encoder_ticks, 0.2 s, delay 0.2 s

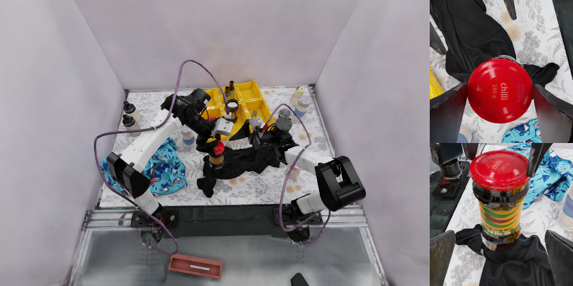R joints 21 82 36 48 -78 3, 226 -41 214, -15 99 0, 99 15 -2, 88. L joints -38 96 104 -79 41 61, 215 28 256, -20 -67 -71, -96 27 1, 65. Camera -188 19 949, 51 2 -86, -1 -100 -3
2282,2980,2460,2591,1164,2088,88,1620,3142,3227,1154,2518,2745,65

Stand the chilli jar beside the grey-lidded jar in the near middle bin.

2392,3062,2456,2687,1273,2103,89,1620,3142,3227,1154,2518,2745,24
